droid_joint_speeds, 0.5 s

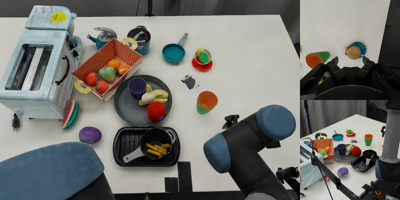R joints -242 -75 115 -134 -83 24, 395 -388 119, 14 0 -99, -99 -8 -13, 85. Camera 197 -115 811, 46 0 -89, 0 -100 0

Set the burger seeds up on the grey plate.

[0.00, 0.00, 0.00, 0.00, 0.00, 0.00, 0.00]
